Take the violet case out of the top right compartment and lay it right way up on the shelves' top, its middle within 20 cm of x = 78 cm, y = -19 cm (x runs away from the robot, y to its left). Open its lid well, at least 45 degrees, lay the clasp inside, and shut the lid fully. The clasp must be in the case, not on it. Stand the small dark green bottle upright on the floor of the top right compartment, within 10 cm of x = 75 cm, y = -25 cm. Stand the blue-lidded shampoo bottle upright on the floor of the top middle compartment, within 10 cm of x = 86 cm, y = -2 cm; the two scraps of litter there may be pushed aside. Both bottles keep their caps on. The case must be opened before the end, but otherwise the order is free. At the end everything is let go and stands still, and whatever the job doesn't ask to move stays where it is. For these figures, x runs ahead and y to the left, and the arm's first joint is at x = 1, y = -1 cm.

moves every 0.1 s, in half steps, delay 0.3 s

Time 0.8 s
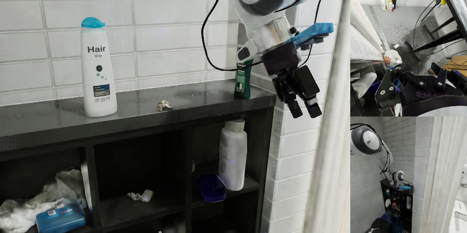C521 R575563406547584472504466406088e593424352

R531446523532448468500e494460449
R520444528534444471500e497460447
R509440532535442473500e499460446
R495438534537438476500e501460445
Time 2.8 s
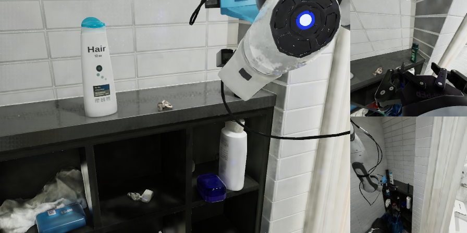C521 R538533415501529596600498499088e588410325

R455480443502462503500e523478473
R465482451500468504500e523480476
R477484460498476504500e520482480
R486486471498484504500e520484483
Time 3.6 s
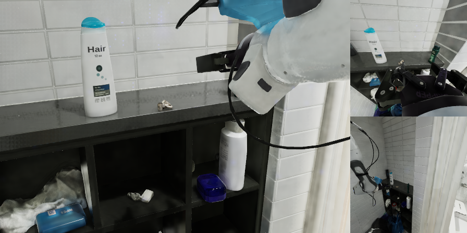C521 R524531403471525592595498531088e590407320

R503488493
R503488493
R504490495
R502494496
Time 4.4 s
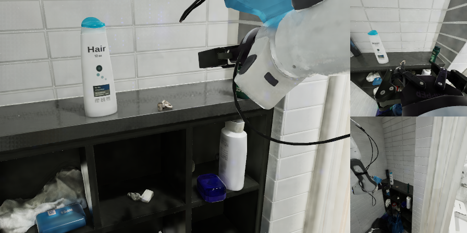C521 R524529401468526591595500533088e592406319

R497504502
R497504502
R497504502
R497504502
R497504502
R497504502
R497504502
R497504502
R497504502
R497502502
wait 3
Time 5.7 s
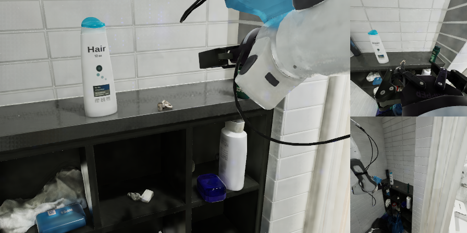C521 R524529401468526591595500533088e592406319

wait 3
R472500504500498500500
R442500506
R442502506
R429508507498498497500
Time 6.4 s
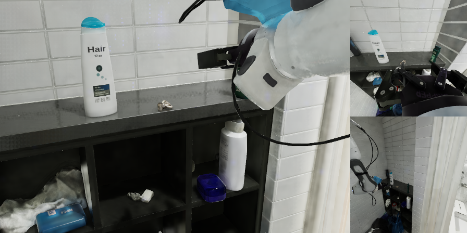C521 R523529402468526591594500533088e591406319

R422512507496498493500
R418512509496498493500
R411510509496500493500
R408512511496500493500
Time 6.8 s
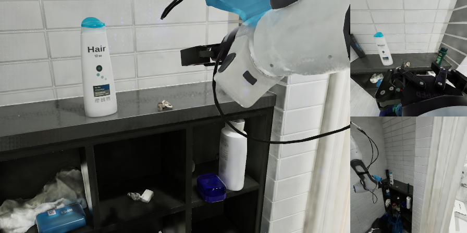C521 R513528403465525590593502536088e588408320

R411512509496500493500
R408514511496500493500
R406516512496500493500
R410516512496500493500
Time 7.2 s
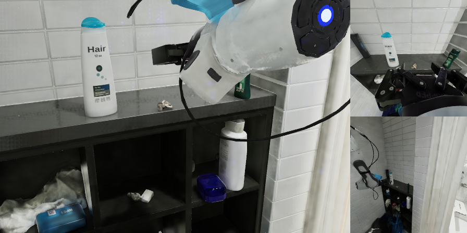C521 R500528404463526589593502538088e583412321

R408516511496500493500
R408516511496500493500
R412516511496500493500
R437516509496500493500
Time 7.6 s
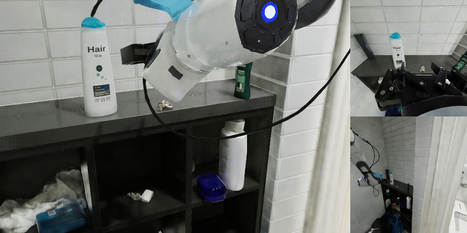C521 R486528405462527588592502539088e577417323

R446516508494500494500
R455514507494500494500
R458512508496502493500
R464510506497502495500
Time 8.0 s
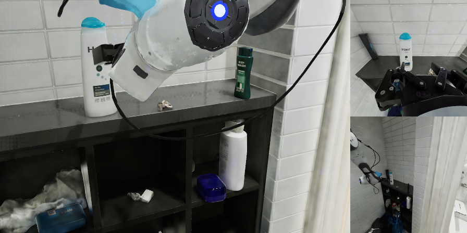C521 R475529406461528588591501541088e573422324

R470512505497502495500
R474512504495502496500
R479512504494502494500
R479510504496502493500
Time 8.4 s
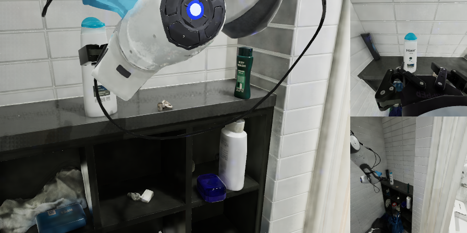C521 R469529407460528587591501542088e571424325

R481510503496502493500
R483510503497502495500
R489512502495502496500
R496512500495502496500
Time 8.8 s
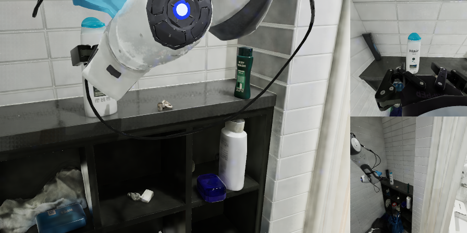C521 R466529407460529587591501542088e569426326

R500510500497504495500
R501508502497504495500
R503508501497504495500
R503508501497504495500
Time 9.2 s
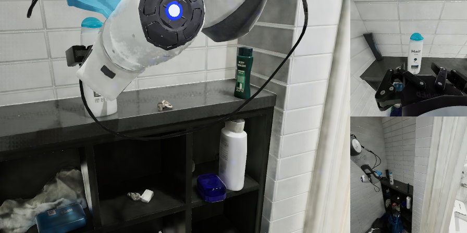C521 R464530408459529587591501542088e569427326

R503508501497502495500
R502506503
R502504503
R502502503
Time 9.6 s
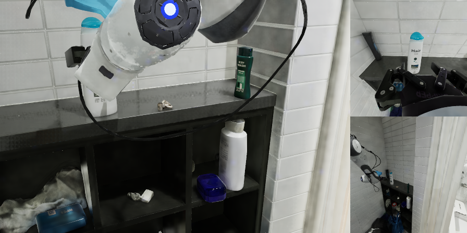C521 R464530407461530587591500541088e568428326

hold
hold
hold
hold
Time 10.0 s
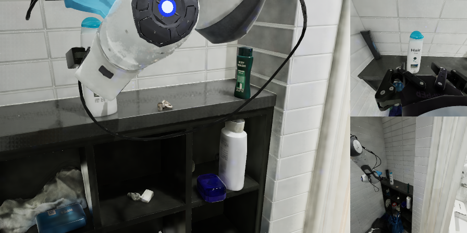C521 R465531408461531587591499541088e569428327

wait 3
R488502526
R475504554
R470506564
R467510571
R468514565
R469514555
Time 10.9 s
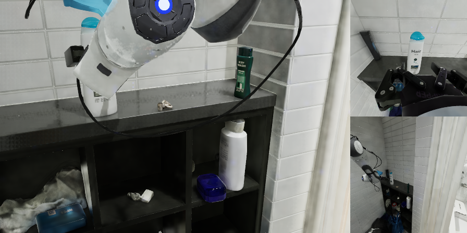C521 R463530412461531587591500541088e568430329

R471512547
R474510538
R479506527
R483506522
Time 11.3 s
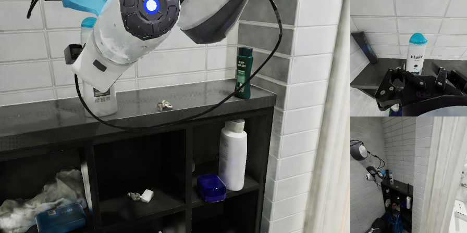C521 R459531421461531587591500541088e567435333

R487504520
R488504522
R489504524
R489506524
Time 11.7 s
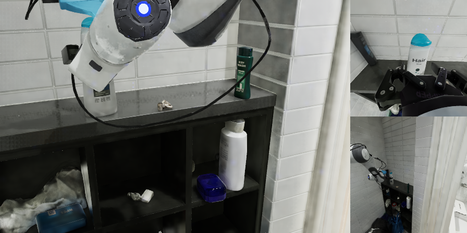C521 R457532424461531587591500541088e565438335

R490506518
R493506511
R495506508
R498504504
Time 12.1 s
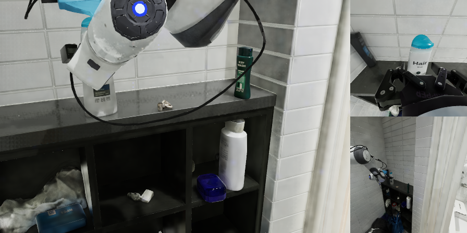C521 R456532427461531587591500541088e565440336

R499502503
R499502503
hold
hold
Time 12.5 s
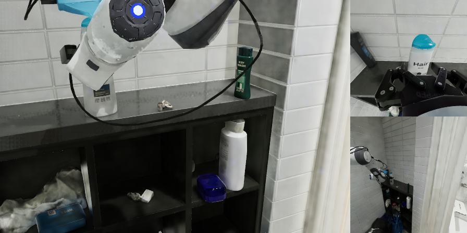C521 R455532427461531587591500541088e565441337

hold
hold
hold
hold
hold
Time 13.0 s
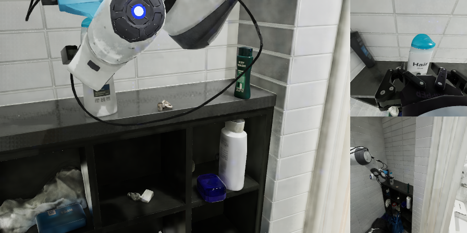C521 R455533428461531587591499541088e564442337

hold
hold
hold
hold
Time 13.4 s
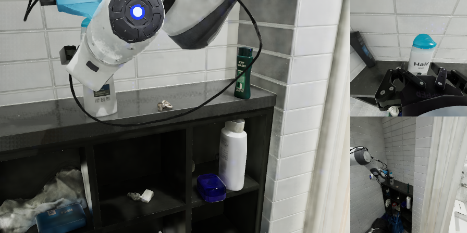C521 R455533428461531587591499541088e564442336

hold
R501500502498500501460
R501500502498500501460
R501500502498500501460
R500500500498500501460
R500500500498500501460
R500500500500500500460
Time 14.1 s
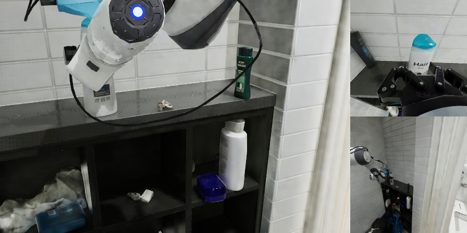C521 R455533428461531587591499541065e564442336

R500500500500500500460
R500500500500500500460
hold
hold
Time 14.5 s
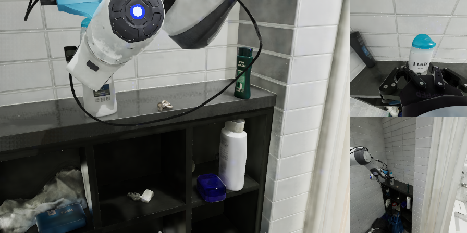C521 R455533428461531587591499541064e564441336

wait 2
R516480480
R529460460
R548460437
R564460417501502502490
R574460408
R566458425504504502490
R570462427507504503490
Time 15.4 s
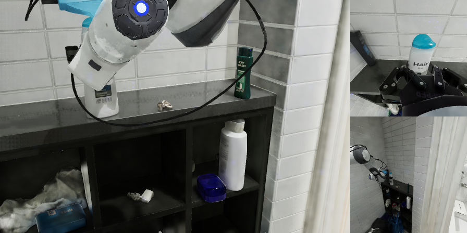C521 R458533423461533586591500542064e566437334

R574464427507504503490
R580468421509504504490
R565466435509502504490
R553490452509500504490
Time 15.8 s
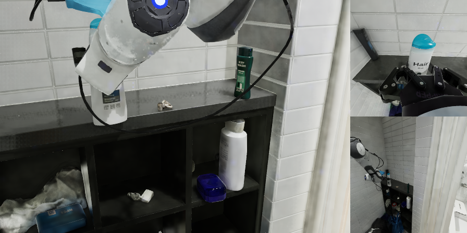C521 R465533413462535586592500540064e568430329

R542514469509500504490
R538538481510500505490
R525526487510498505490
R515536493510498505490
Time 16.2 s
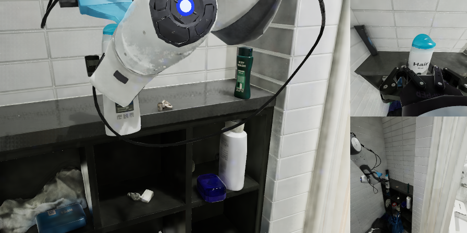C521 R473536405464536586592500539064e570426326

R505544497510496505490
R503556501510496505490
R498542501511496507490
R493546504511496507490
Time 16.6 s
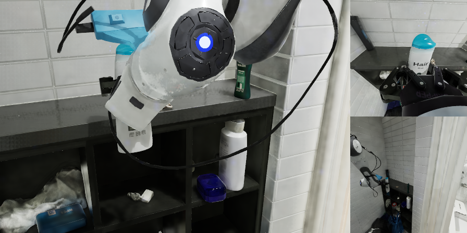C521 R478546404465536587593499538063e568429327

R490550506511496507490
R488560507510496508490
R485544507510496508490
R486550509510496508490
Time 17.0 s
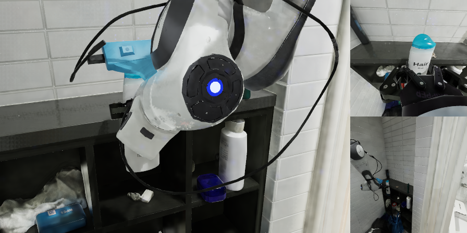C521 R481557404466536587593499537063e564435329

R486554509511496507490
R489562509510494505490
R486546509509494506490
R488550510509494506490
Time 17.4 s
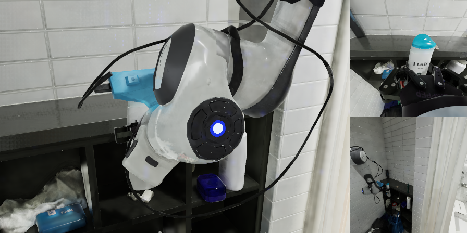C521 R482569404466536587593499537063e560443330

R488554515510496508490
R491562515510496508490
R490548514510496508490
R490554514510494508490
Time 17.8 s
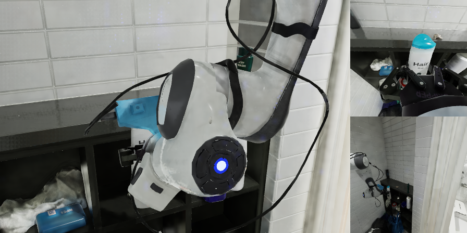C521 R484580404466536587593498537063e558452332

R488556515510494508490
R488558515509494506490
R488548515509496506490
R480534524509496506490
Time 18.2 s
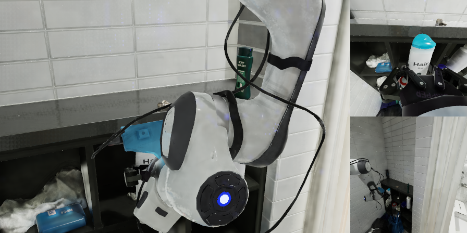C521 R485592405466535587593499537063e556461333

R472518534510494508490
R468506539510494508490
R470500538509494506490
R473498532506494506490
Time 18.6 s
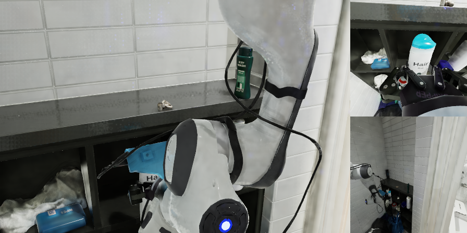C521 R486601407466535587593498537063e555470334

R474498526505494504490
R475498520505494504490
R475498520506494501490
R477500519506492501490
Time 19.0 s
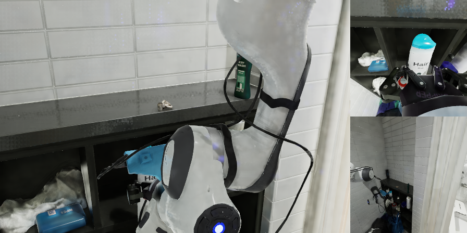C521 R485603412466533588593500536063e555475336

R478498518506492501490
R481494515504492500490
R482492509504492500490
R483488506504492500490
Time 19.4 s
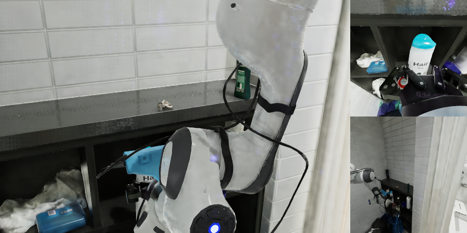C521 R483604414466533588593501536063e556478337

R482486505504494500490
R483486503504494500490
R486488504504494500490
R492492503
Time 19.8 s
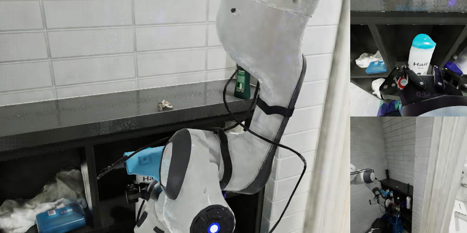C521 R483605415465533588593501537063e556479337

R498496501
hold
hold
hold
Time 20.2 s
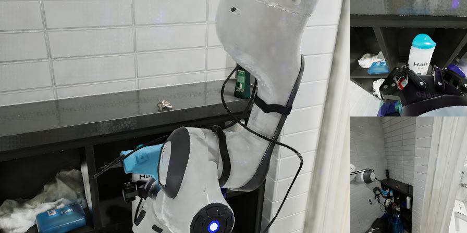C521 R481604415463531587592500539063e556479337

R493498519
R485498540
R477500557
R474504564
R477508553
R476512544
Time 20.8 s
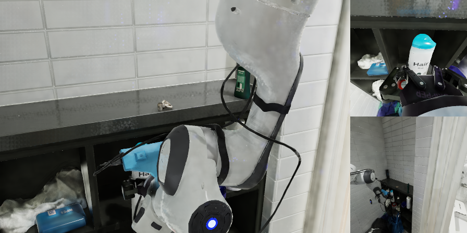C521 R480602419463531588592500539063e557480338

R476514534
R478514528
R480512524
R482510521
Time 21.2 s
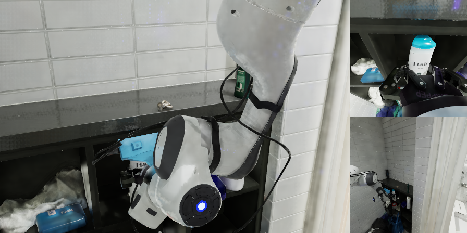C521 R478602427463531588592499539063e559484341

R486510516
R489514512
R489518509
R491522508
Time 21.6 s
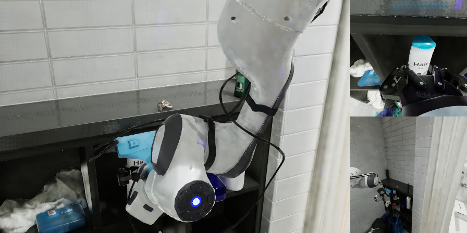C521 R476603430463530588592499539063e560488342

R492520505
R493516504
R494510502
R494508502
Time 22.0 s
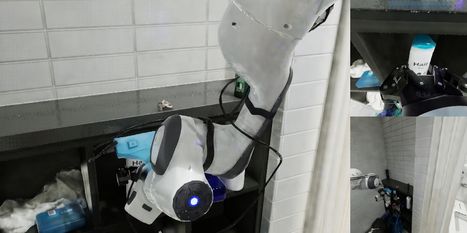C521 R475604431463530588592499540063e561490343

R496506500
R496506500
R497506499
R500504500
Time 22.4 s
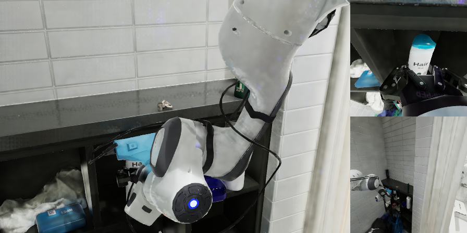C521 R474605432462530588592499540063e561492343

R502504499
R503504498
R503504498
R503504498
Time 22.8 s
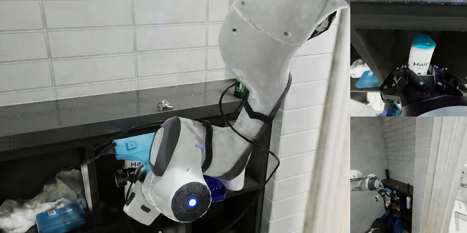C521 R474605432462530587592500540063e561493343

R503504498
R503504498
R502504496
R502504496
R502504496
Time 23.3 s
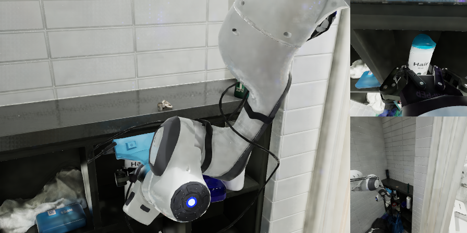C521 R474605432462531587592500540063e561493343

R502504496
R503504498
R503504498
R503504498
R503504498
R503504498
R503504498
R503504498
R503504498500500500524
R503504498500500500524
R503504498500500500524
R502500499500500500517
R496490505501500502508
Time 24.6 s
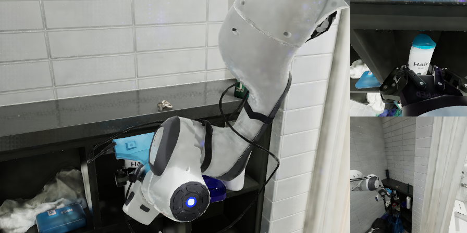C521 R474606432463531587592500539070e561493343

R495484508
R494484509
R494484506
R495488503
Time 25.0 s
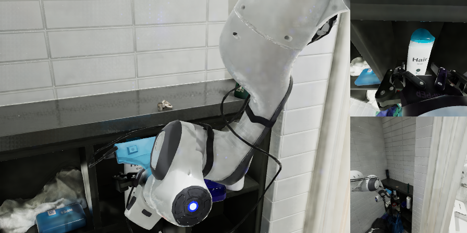C521 R475607431463532587592500539087e561493343

R497492502
hold
hold
R512500471
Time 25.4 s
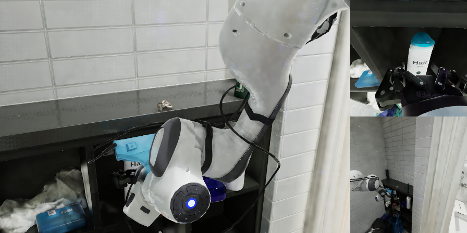C521 R474606432463531587592500539087e561493343

R526500443
R528498432
R536492418
R543488414
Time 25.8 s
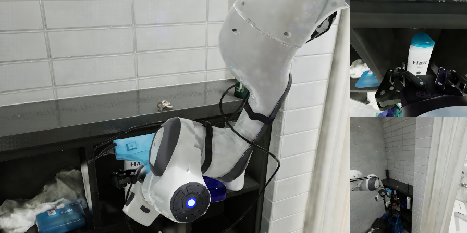C521 R475606430463532587592500539087e561491342

R552486410
R543486433
R559494458
R575502483
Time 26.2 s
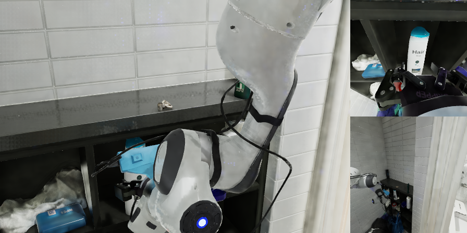C521 R480608419463532588592500539087e558485339

R591510497
R594516507
R593520512
R590520514501498502500
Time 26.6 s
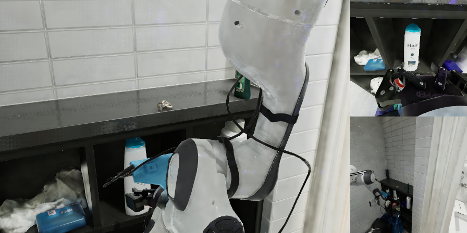C521 R489609414465532588593500538087e556481337

R561510511
R559512510
R560516512502494503500
R571522514502494503500
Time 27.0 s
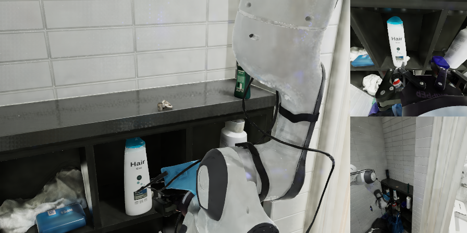C521 R504614417466532588593499536087e557480339

R555518512
R558524513
R561528514
R566532515500494504500
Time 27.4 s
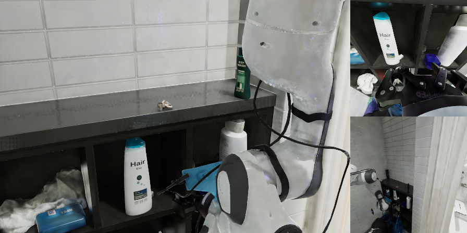C521 R515616419466532589593499536087e558480341

R555528512
R547528511
R536524508
R530520507501494502500
